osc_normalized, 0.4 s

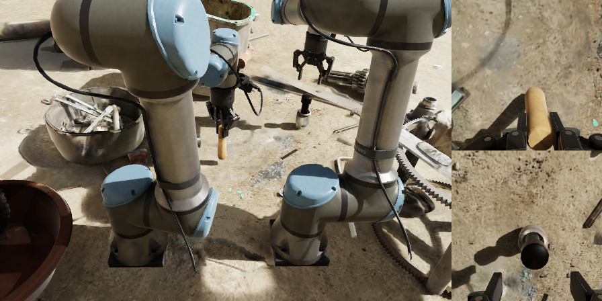R 565 -329 206, -1 0 -100, -50 -87 0, 69. L 339 -9 134, 0 0 -100, -76 -65 0, 26. Camera -561 1 764, 79 -2 -62, -1 -100 1

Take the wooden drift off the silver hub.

[0.002, -0.009, -0.342, -0.001, -0.020, -0.003, -0.56, 0.000, 0.000, -0.119, 0.000, 0.000, 0.000, 0.91]
